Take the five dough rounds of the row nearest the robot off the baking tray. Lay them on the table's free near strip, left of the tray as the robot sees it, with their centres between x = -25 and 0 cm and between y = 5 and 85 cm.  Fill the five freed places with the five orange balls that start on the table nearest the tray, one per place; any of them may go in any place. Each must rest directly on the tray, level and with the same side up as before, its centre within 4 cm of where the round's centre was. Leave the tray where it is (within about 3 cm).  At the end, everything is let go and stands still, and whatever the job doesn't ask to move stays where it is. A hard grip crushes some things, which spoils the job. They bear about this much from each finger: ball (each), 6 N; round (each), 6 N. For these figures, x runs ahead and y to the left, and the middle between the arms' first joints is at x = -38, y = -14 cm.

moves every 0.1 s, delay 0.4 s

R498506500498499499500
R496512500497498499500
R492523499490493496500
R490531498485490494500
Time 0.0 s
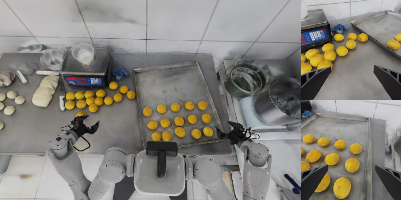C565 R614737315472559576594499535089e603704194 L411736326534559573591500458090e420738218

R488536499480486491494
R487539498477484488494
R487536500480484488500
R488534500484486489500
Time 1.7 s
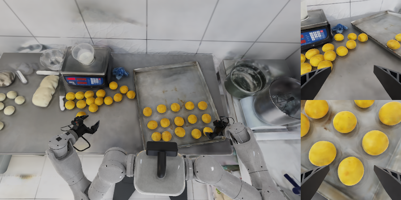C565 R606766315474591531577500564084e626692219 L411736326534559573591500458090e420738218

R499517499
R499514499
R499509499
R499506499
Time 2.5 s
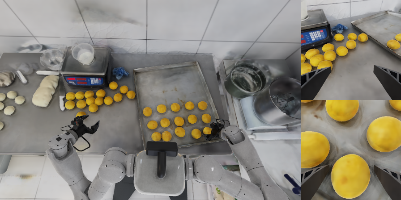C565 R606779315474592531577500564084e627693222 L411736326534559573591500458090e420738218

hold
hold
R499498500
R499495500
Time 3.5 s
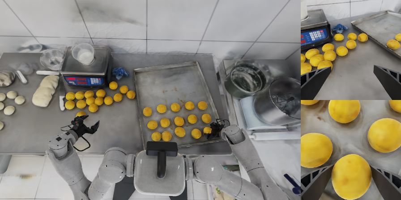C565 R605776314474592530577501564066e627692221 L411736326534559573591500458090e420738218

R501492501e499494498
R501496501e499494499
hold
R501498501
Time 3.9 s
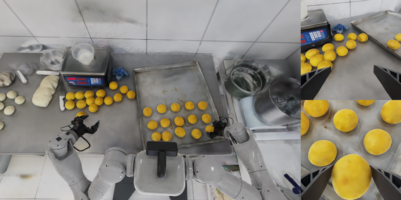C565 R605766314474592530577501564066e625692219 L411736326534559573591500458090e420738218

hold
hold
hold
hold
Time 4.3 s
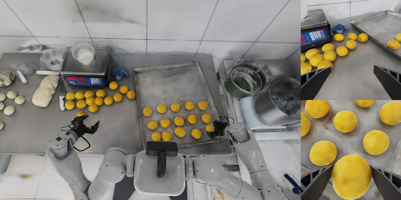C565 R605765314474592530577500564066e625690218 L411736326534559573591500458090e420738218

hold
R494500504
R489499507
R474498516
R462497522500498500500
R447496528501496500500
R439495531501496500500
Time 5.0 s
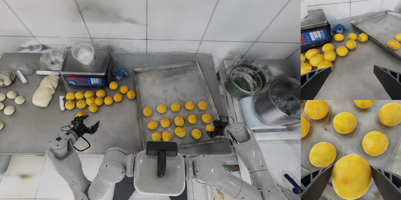C565 R604764316475592531577500563066e627691221 L411736326534559573591500458090e420738218

R433495530500494500500
R432495528500493500500
R431496523500494499500
R431495520499494499500
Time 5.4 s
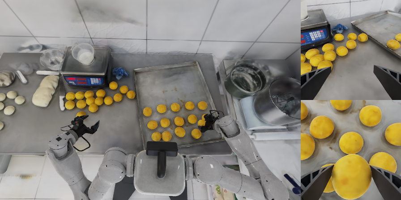C565 R585763327474591532577500564066e631693237 L411736326534559573591500458090e420738218

R430496515499493498500
R430496514500494499500
R428496508501494499500e463475571
R428497504501495499500e454471566
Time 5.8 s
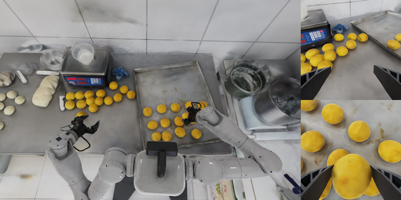C565 R558761337471591529573501569066e631691265 L411736326534559573591500458090e420738218

R431498497500495498500
R430498493500495499500
R429497488501496499500
R430498484501497499500
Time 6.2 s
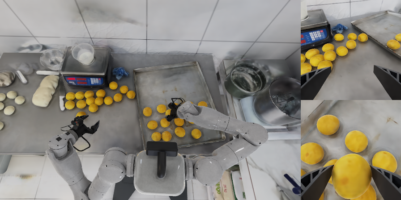C565 R529759341470591528569501573066e618684294 L411736326534559573591500458090e420738218

R431498477501497499500
R432498473
R434499468
R435500465
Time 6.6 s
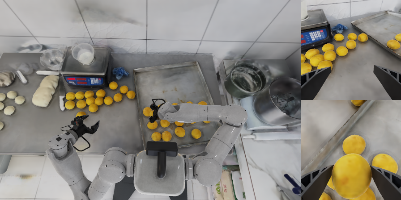C565 R501758337470592526566500575066e595678312 L411736326534559573591500458090e420738218

R438500460
R440500458
R448509461
R454517466
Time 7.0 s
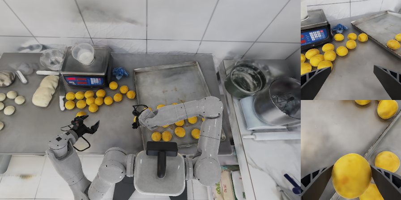C565 R474757325470592527566500575066e568678320 L411736326534559573591500458090e420738218

R472531477
R485540488
R496539496
R500532499
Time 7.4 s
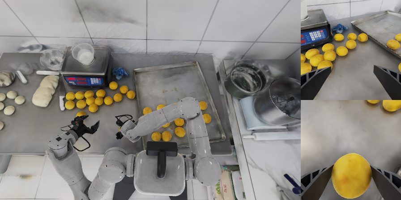C565 R452760310469591526565500576066e545681320 L411736326534559573591500458090e420738218

R501524501e500523501
R501519500e502523501
R501513499
R501508501
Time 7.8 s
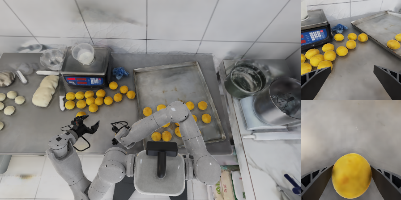C565 R448774307469591526565500576066e536688318 L411736326534559573591500458090e420738218

R501503502500500500517
R500501501500500500517e504511501
R501501501500500500511e504511501
hold
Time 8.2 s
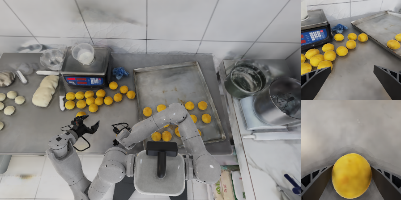C565 R449780307469592526565500576066e536695319 L411736326534559573591500458090e420738218

hold
hold
hold
hold
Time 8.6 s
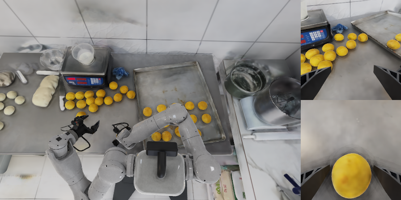C565 R449780307469591526565500576083e537697319 L411736326534559573591500458090e420738218

hold
hold
hold
R500493500 L501502506
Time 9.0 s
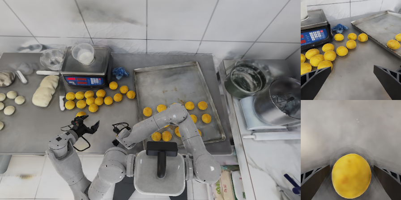C565 R449780307469592526565500576083e537696319 L411736326534559573591500458090e420738219

R500487500 L502503512500498500500
R499472501 L504507526499495500500
R499460501 L507509537499493501500e488501516
R508457506501500501506e516485505 L510508538499492501494e484495512
R518461511501500501506e525483507 L509509533498492501494
R535473521 L509510531497492501500
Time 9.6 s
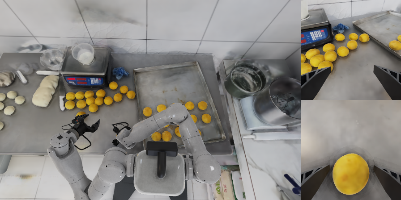C565 R449776307470592526565500576083e538695319 L411738330532560574592499461090e419738220

R547481529 L508514530495491501500
R557490532 L509515531495490501500e469472518
R560493533 L509514532496489501500
R563495532 L509512532496489501500
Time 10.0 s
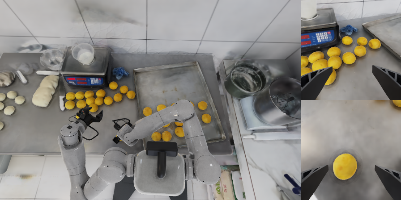C565 R457760311469591527565499576088e550688321 L413740346520560577597499476085e411733225

R564496530e571490483 L510507534498489500500e482497542
R565496527e570492475 L510510548497483500500
R566496526 L512515560495477500500
R567496523 L510513557495478500500e479463589
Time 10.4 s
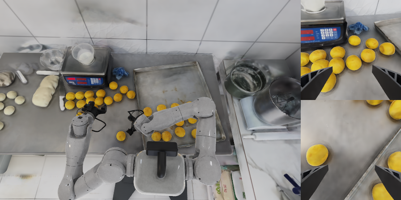C565 R480757324469591526564500577088e575685320 L415746359506565576600499493085e401725235

R540498513 L502507547495481503500e497485577
R540498512 L500506556495477503500e529524586
R554497512500500501500e544497457 L508507570497475500500e553541595
R569496517e549498444 L522510581498476497500e571537600
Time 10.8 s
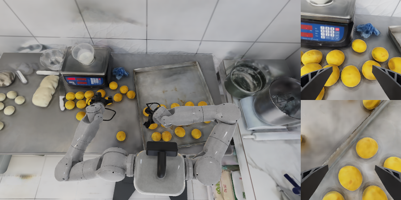C565 R507755334469591526564499577088e601683310 L421753376491569572599496517085e396724258

R570496513 L528511572499483497500e564519581
R570496511 L525512553500491497500
R569495508 L509514528500495499500
R570495507501502502500 L506513513500497499500
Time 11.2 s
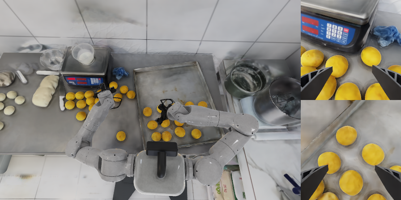C565 R524755338468591527564500577088e616684297 L417759393469573561590501544085e403727281

R571496504 L502507504
R571496501 L502502501
R570495499 L501500501
R569495497
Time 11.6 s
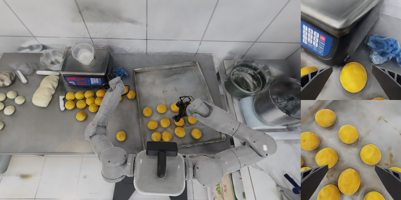C565 R551753342468591527563499577088e629686274 L424765411463574556583499556085e420732302

R569496494
R569495493
R569494491
R568495488
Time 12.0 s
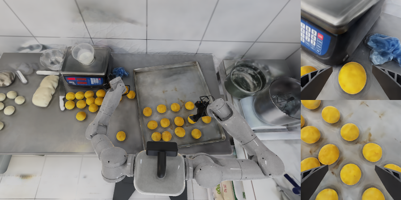C565 R583751341468591527563500577088e633693253 L424766411463574555582499557085e421732302

R568495485
R568495484 Le496495501
R568495482 Le495495501
R567495479501502501500 L497498500
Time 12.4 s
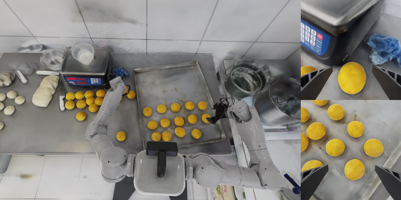C565 R611750336468591527563500577088e632699242 L424766412463574555582499557085e421732302

R565495477
R565496476
R555496479
R546496482
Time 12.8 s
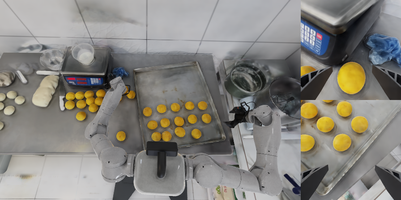C565 R638748328467590527563500577088e632699239 L424766412463574556582499557085e421731303

R531497488
R520498492
R508499497
R502499499
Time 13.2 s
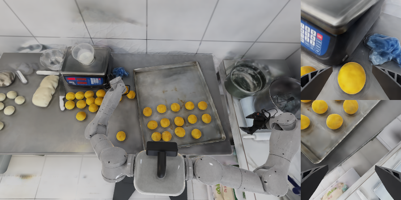C565 R660747319467590528564499577088e632692239 L424766412463574555582499557085e420731303

hold
hold
hold
hold
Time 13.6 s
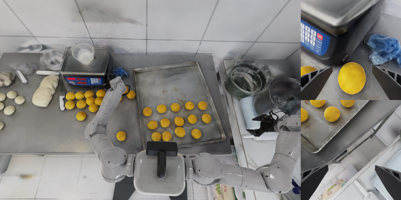C565 R665746317468590528565500576088e633688241 L424766412463574555582499557085e420731303

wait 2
L500505500
L500509500
L500518499
L501523499
L502525498
L502522498
L501518499
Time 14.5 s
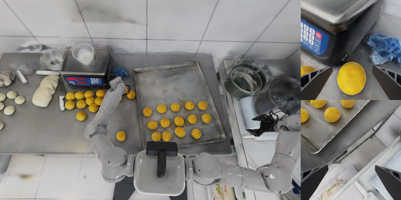C565 R665746317467590528565500576088e633688241 L424769412463574556582499557085e420731302

L501514499
L501509499
L502507499
L502504500499500500480
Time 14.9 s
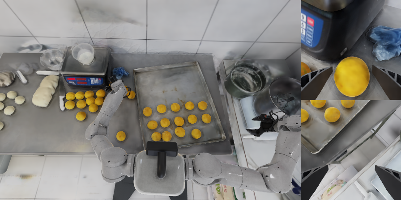C565 R665746317467590528565500576088e633688241 L424777412463574556582499557085e421733301

L502503500499501500480
L501500500500501500489
hold
hold
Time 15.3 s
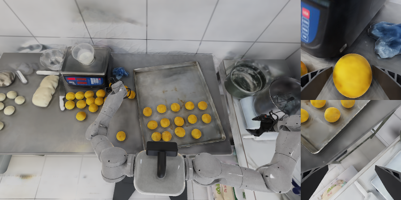C565 R665746317467590528565500576088e633688241 L424779412462574555582499557076e421733301

hold
L501498500
L501495500
L500484500
